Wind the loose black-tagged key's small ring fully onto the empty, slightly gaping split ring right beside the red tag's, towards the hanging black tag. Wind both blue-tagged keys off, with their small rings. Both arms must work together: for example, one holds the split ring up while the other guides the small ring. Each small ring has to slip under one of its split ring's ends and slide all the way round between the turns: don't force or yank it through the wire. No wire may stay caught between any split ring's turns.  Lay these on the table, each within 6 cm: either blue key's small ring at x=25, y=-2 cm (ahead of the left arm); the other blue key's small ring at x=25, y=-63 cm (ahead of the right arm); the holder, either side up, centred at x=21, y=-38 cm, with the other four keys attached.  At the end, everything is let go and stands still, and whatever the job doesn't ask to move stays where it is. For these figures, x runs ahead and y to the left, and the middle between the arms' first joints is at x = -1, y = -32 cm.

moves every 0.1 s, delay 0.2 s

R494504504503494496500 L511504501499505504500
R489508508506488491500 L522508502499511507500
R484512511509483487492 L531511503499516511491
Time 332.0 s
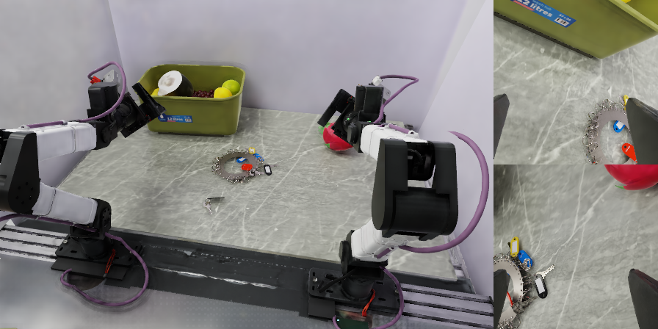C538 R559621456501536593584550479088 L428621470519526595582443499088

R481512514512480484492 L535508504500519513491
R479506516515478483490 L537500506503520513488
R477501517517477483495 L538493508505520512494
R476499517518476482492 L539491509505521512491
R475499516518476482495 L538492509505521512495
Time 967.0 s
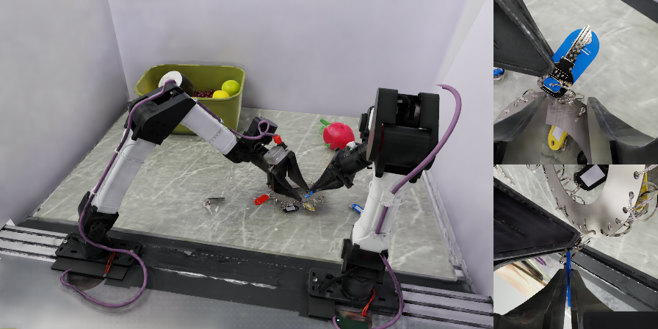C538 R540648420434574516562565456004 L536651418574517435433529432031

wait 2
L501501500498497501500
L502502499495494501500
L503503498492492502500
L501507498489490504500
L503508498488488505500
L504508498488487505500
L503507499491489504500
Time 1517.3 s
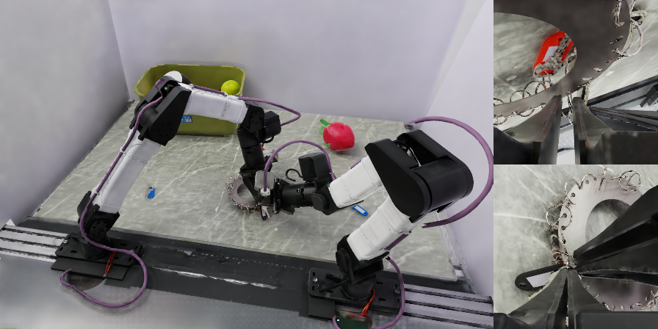C538 R506659418416544533506448585001 L508663426525589462592466479010

R500500498
R499501498
R500501498
hold
hold
R499501498
R499501498
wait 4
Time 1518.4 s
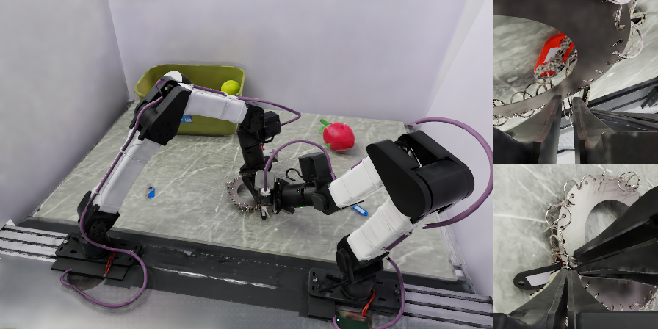C538 R506659417416544533506448585001 L508663426524589463592466479010

hold
R501502500
R501502500
R501502500 L500500499500500500491
R501501500 L500500499500500500491
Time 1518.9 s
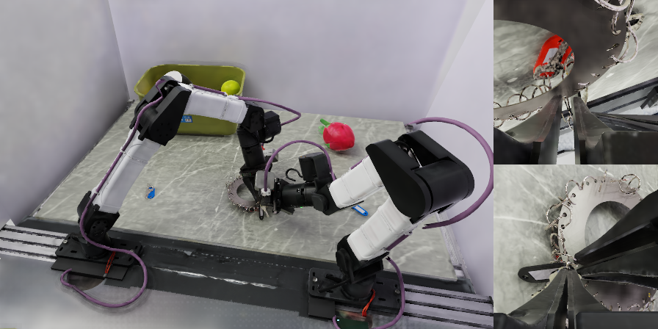C538 R505659417416543532506448585001 L509663426525589463592466479010

R501502500
hold
hold
hold
hold
R501501500
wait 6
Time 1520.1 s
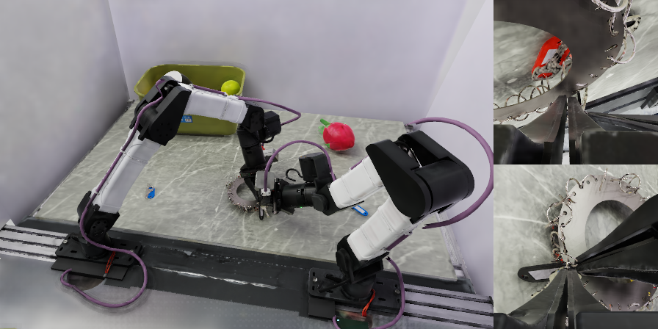C538 R505659417416543533506448585001 L509663426525589463591466479003

hold
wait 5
R500500500494502502500
R500500501488505503500
R500499502483507505500
R500499502479508506500
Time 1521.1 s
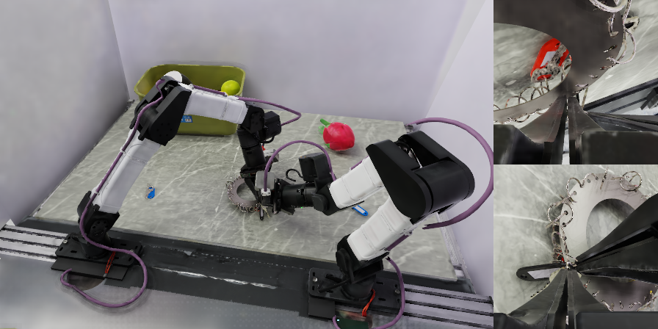C538 R506659417416544533507449586001 L509664426525589463591465478003

R499498502478508506500
R499499502477508507500
R499499502477508507500
R499499502477508507500
R499499502477508507500
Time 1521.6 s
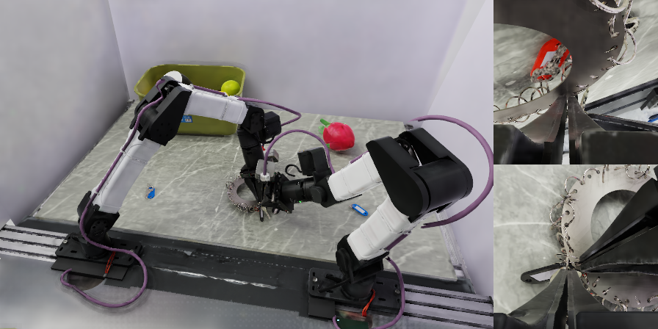C538 R506659417417546531517468593001 L509664426525589463591465479003

R499498502476508507500
R499498502482506506500
R499498501488503505500
R499498501494502503500
R499498501496501503500
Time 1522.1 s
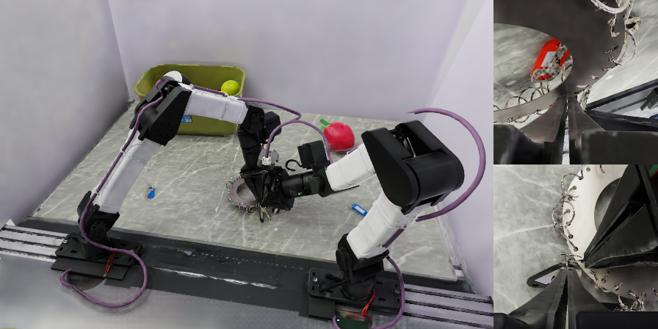C538 R506659418417548528527492596001 L509664426525590463591466479003

R499498502497500502500
R499498502497500502500
R499498502
R499498502
R499498501
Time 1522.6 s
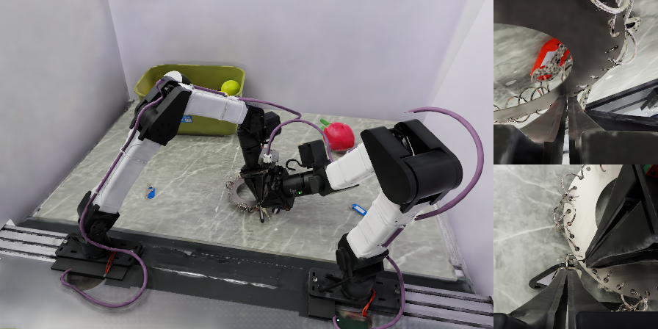C538 R506659418416548527529496596001 L509664426525589463591466479003

R499498502
R499498501
R500499501
R500499502
R500499502
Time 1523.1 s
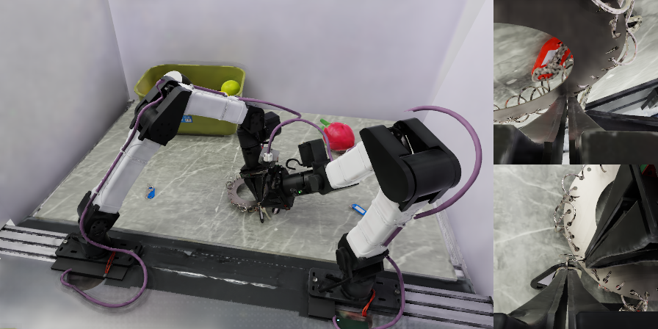C538 R505659418416548526529498596001 L509664426525589463592466479003

hold
R500499502500501500500
R500498503498501501500 L500499499
R500498504496502501500
R500498504494502502500 L500499498
R500499502493502502500 L499499498
R500499502493503502500 L499499498
R500498502494503502500 L499499497
R501498503494503502500 L499499497
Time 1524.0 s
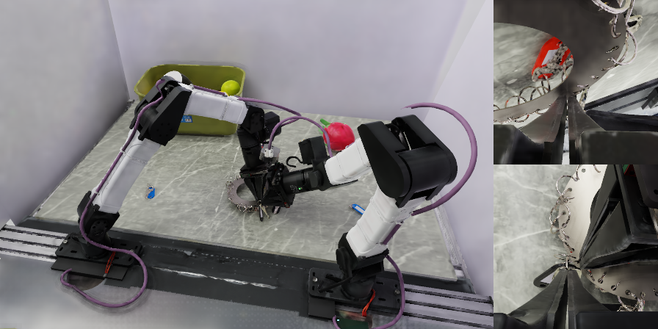C538 R506659419416548525530504595001 L509664426525589463591466478003

R501498503496502501500 L499500497
R501499503497502501500 L499500497
R500499502 L499501497
R500499502 L499501497
R501499502 L499501497
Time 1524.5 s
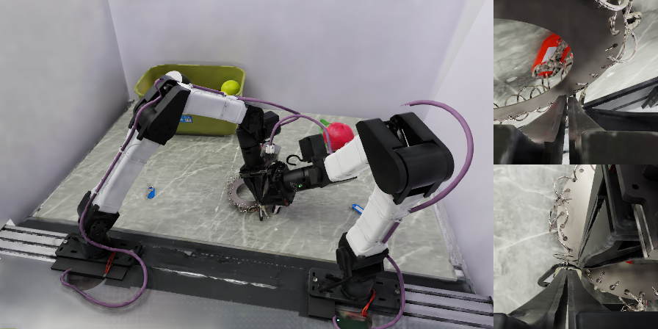C538 R505658419415548524532510594001 L508663426525590463591465478003

R501499502 L500501497
R501499502 L500501498
R501499502 L500501498
R501499502 L500501498
R500499502 L499501498
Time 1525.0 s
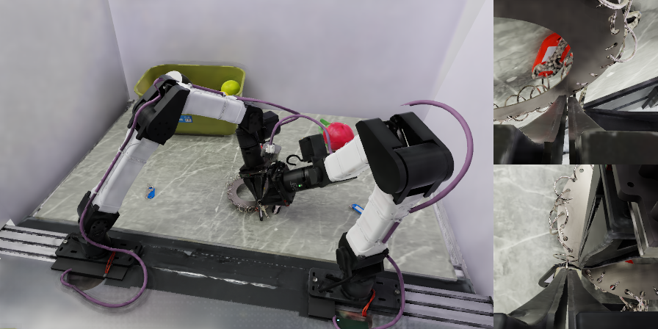C538 R505658419415548524533511594001 L508663426526589463591465478003

R500499502 L499501498
R500499502 L499501498
R500499502
R500499502
R500499502
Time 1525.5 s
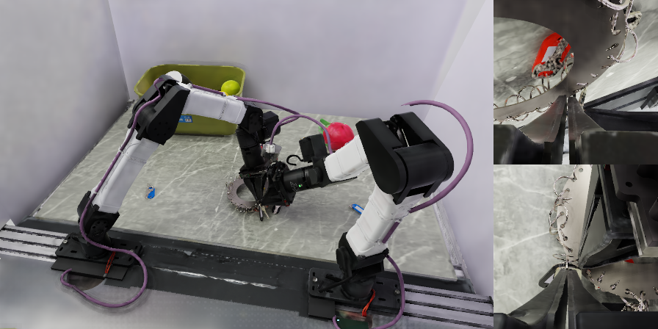C538 R506658419415548524533512594001 L508663425526589463591465479003

R500499503498502501500
R501499504494503502500
R501500504490505503500
R501499505488506503500 L499500499
R501499505487506503500
R501498504486506504500
R501499504486506504500
R501499504486506505500
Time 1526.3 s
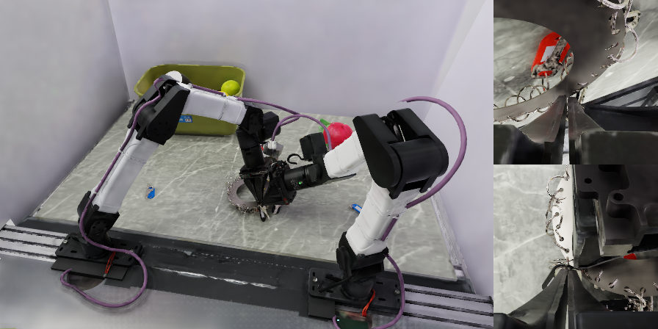C538 R506659420416549522538524589001 L509663425526589463591465479003

R501499503490504503500 L498499499
R501499502494503502500 L498499499
R501499502497502501500 L498499499
R501499502 L498500499
R501499502 L498499499
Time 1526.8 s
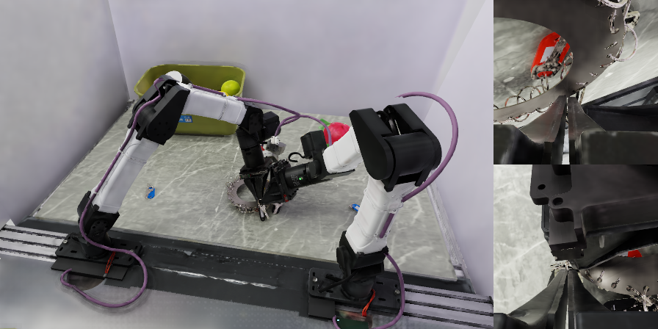C538 R506659421415548520541537583001 L509663425526589463591465479003

R501499502 L498500500
R501500502
R501500502
hold
hold
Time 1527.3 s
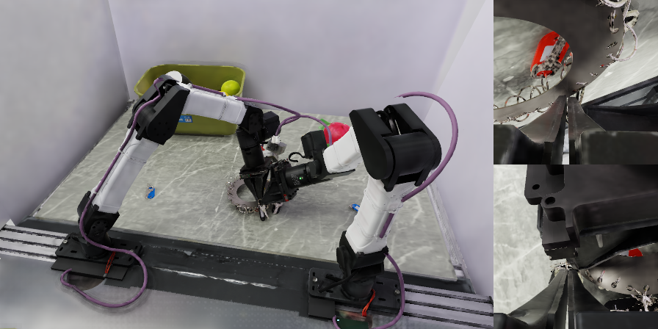C538 R506659421414548520541539582001 L509663425526589464591465479003

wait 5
R500499500506498498500
R500499499512496496500
R500499499517494495500
R499498497521492494500
R499498496524491494500
R499498496525491494500
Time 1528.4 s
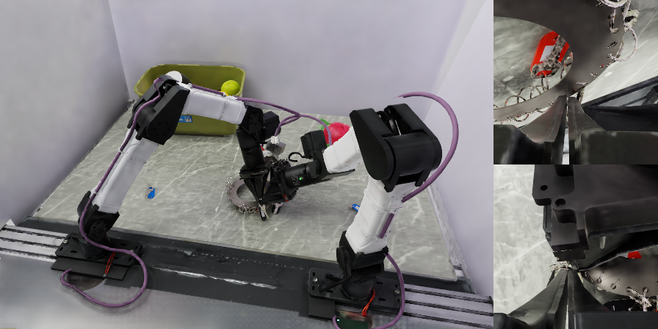C538 R506659420415548520540535585001 L509663425526589463591465479003

R499499497526491494500
R498499497526491494500
R498500497527490493500
R499500496529489493500
R499500496530489492500
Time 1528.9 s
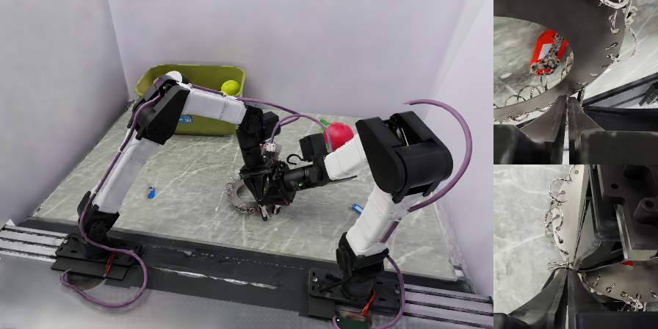C538 R505658419415548523533512594001 L509663424526589462591464479003

R500501496530489492500 L501501502
R499501496530489492500 L501501502
R499501495530489493500 L501501502
R500502495530489493500 L502501502
R500503495529489492500 L502501502
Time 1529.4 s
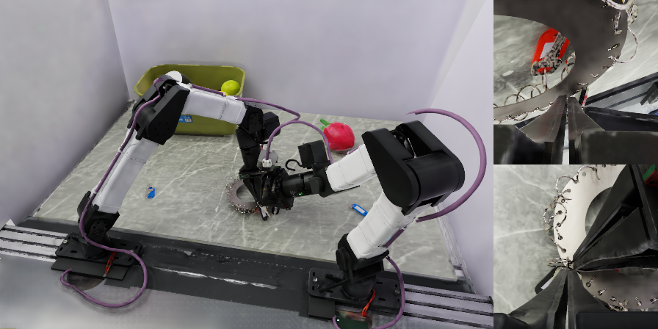C538 R505658418416546527521482596001 L508663424525589462591465479003

R500503496522492494500 L502501502
R500503496515495495500 L502501502
R501502497510498497500 L502500502
R501502497507499498500 L502500502
R501502497506499498500 L502500501
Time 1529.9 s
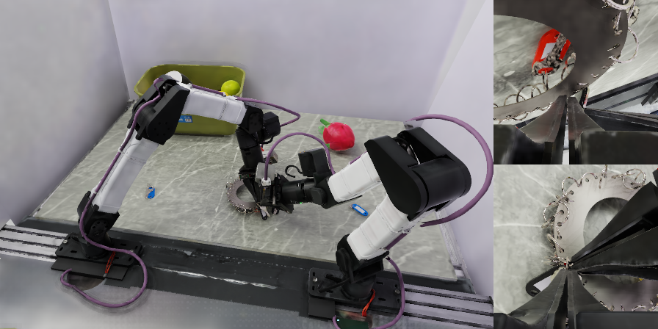C538 R505659417415544529510459591001 L508663424525589462591465479003

R501502497505499498500 L502500501
R501502497504500498500 L502500501
R501502497 L502500501
R501502498
R500502498
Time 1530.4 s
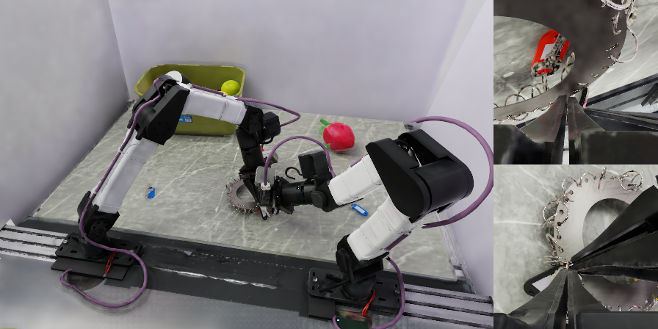C538 R505659417416544531509454588001 L508663424525589462591465479003

R500502498
R500502498
R500501498
R500501499
R500502498
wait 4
R499501497
R499502495
R499502493
R499502492
R501502491 L502500498
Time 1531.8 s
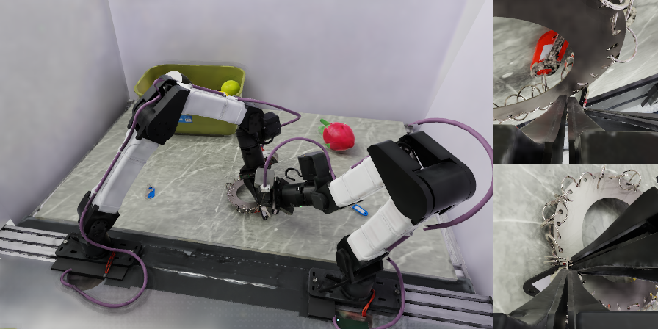C538 R505659417416544532509452587001 L508663424525589462591465479003

R503502489 L504500496
R505503488497499501500 L506500494
R505503487496499501500 L507500493
R505504487496499501500 L507500493
R506504487496499500500 L507500493
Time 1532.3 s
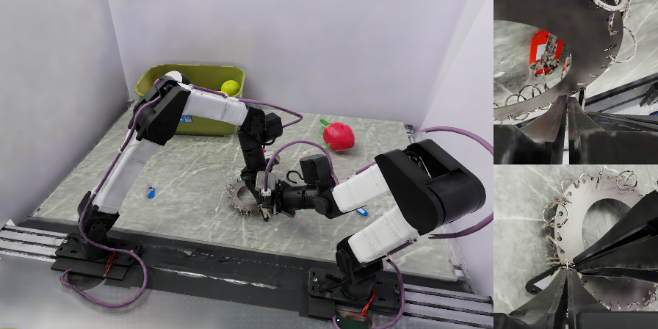C538 R506658414416543534509451586001 L509663423525589462591465478003

R507504487496499500500 L508500494
R507504487496499500500 L508500494
R505504490496498500500 L506500496
R505504490496498501500 L506500497
R505504490496498501500 L506500496
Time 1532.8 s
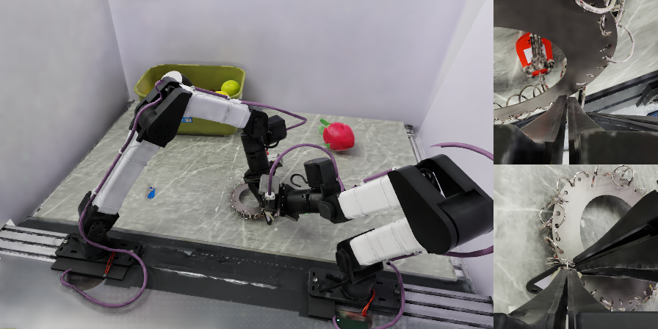C538 R508658411417543534510451586001 L512663419525589462591465479003

R505504490497498500500 L505500496
R503504491497498500500 L504500498
R501504493497498500500
R500504495497498500500
R500504495497498500500
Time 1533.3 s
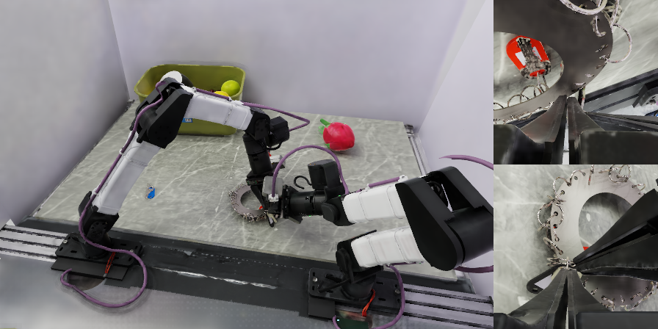C538 R510658410417543534510451587001 L513663418525589462591465479003

R500504495497498500500
R500504495497498500500
R500504495497498500500
R500504495497498500500
R499504495497498500500
R499504495497499500500
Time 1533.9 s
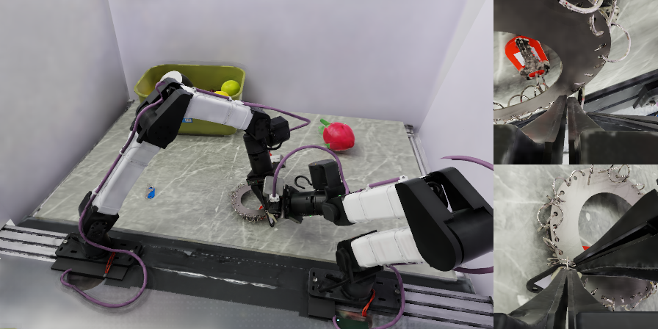C538 R510658410416543534510451587001 L514663418525589463591465478003

R500503496
R500502497
R500502498
R500501498
hold
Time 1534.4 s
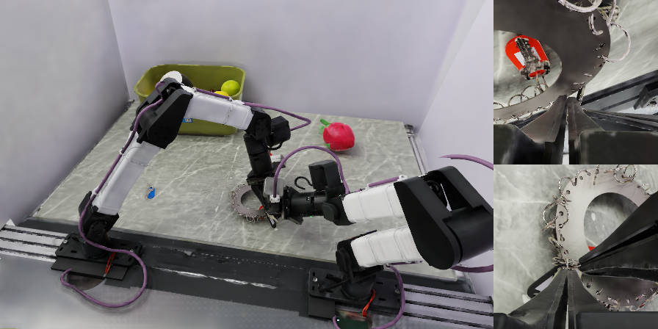C538 R510659409416544532509453588001 L514663418525590463591466478003

hold
hold
hold
hold
hold
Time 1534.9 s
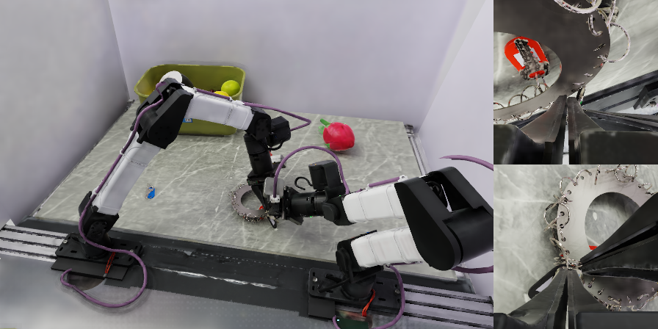C538 R510659408416544532509453588001 L514663418525590463591466478003

hold
L499501500500500500514
L499501500500500500507
L500501500500500500505
R499499502
R499498502
R499498502
R499498503
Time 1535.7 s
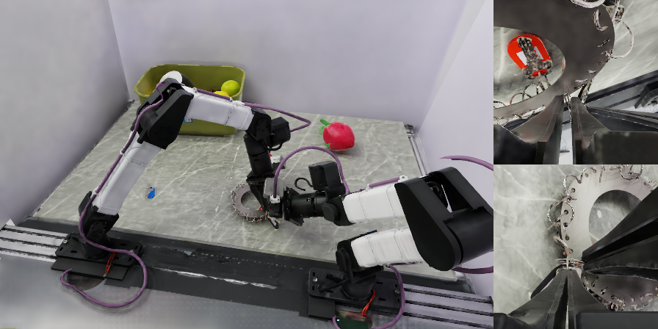C538 R510660408416545532509455589001 L513663417524590463592466478007

R500498503 L502500501500500499506
R500498503 L501500501500500499506
R500498502
R499499501
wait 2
L500496503
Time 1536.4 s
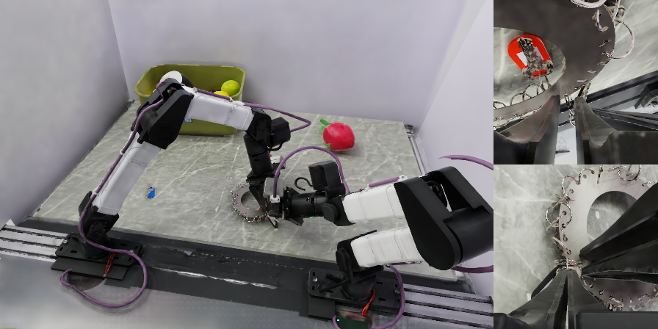C538 R510660408416544532509454588001 L513663417524590463592467478013

L499493505
R500500500 L498489504
R500502498 L498485503
R500502498 L499485502
R500502497 L499483501500500499506
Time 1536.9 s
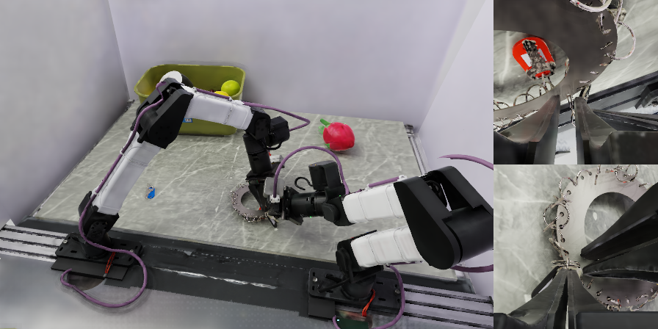C538 R510659409416544532510453588001 L513663419524590463592466478013

R499501497 L499481501501500499506
R499502496 L499480501
R499502496 L499477501
R498502496 L499475502
R498501496 L499473502
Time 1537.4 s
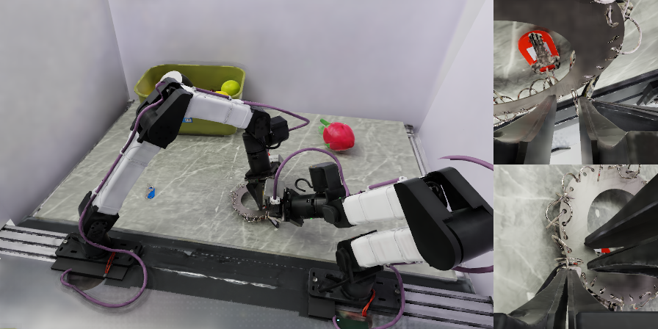C538 R511660408416544533510453588001 L512662418522590462592468478018

R498500497 L499474503502500497500
R499499498 L500475503502500497500
R499499498 L502475503502500496500
R499499498 L502476503502500496500
R499500498 L503476503502500496500
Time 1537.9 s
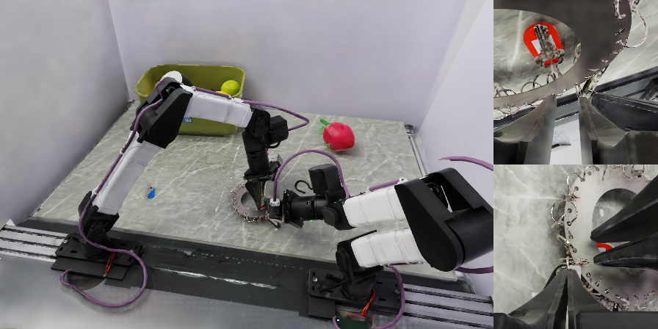C538 R510661407416544533510453588001 L511662418521590461593469478018

R499501498 L502477502502500496500
R499502498 L503478502502500496500
R500502498 L502483501502500497500
R500502499 L501491500
hold
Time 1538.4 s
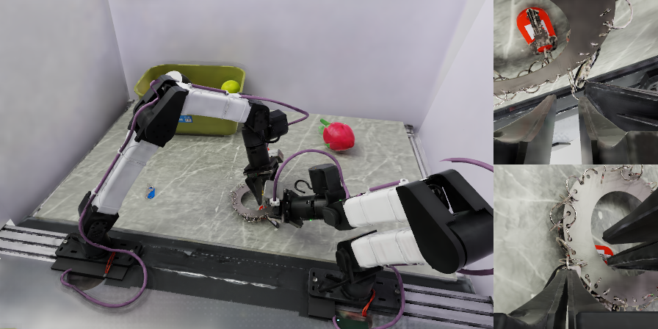C538 R510660407416543533510453588001 L511657419524590463592467478018

L499505499
L499506499
L499506499
L499506499
L499506499
L499505499
L499505499
L499505499
L499505499
R500501499 L499505500
R499502498 L499505499
R499504498 L499505499
R499504498 L499505500
R499504499 L500504500
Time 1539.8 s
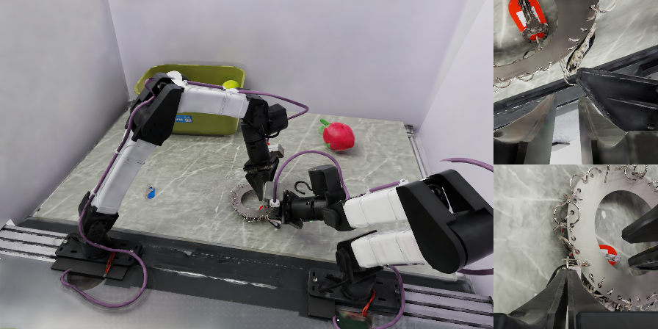C538 R510661407416544532509453588001 L511654419525590463591465477018

R499504499 L500503500
R499502500
R499499501
R499498501
R499498501
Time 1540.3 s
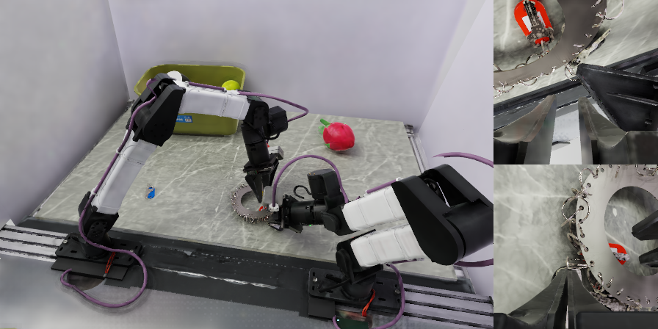C538 R510664406416545532509454588001 L511655419524590463592466478018

R499498501
R499498501
hold
hold
hold
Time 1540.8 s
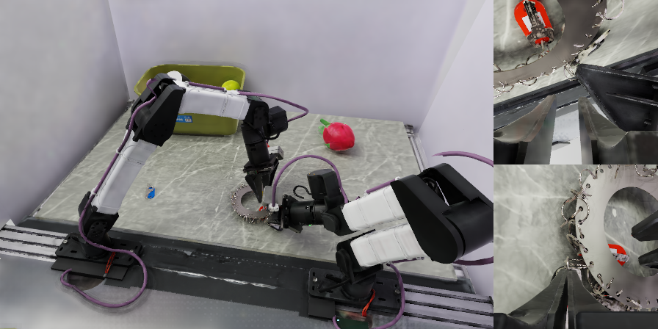C538 R510663406416544532509454588001 L511655419524590463592466478018

hold
R500499500500500500514
R500500500500500500514
R500500500500500500512
hold
hold
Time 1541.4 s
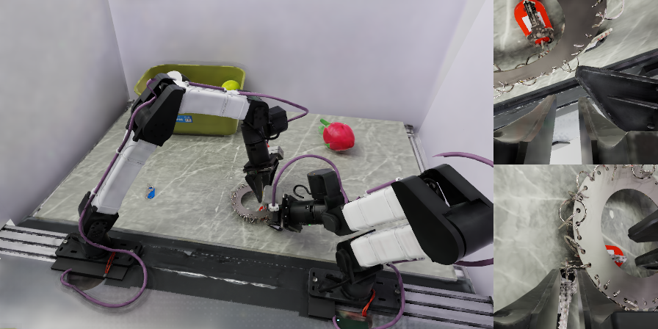C538 R510663406416544533510453588014 L511655419524590463592466478018

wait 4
R505497498
R510493496
R514490495
R516490492
R516493489497497498506
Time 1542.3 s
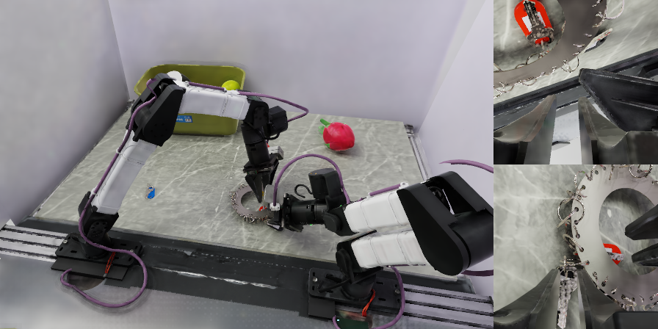C538 R511661406416542534511452587014 L511655419524590463592466478018

R515492487496495498506
R509494488496495499505
R503497489496494499500
R499500490497494500500
R498497493499495500500
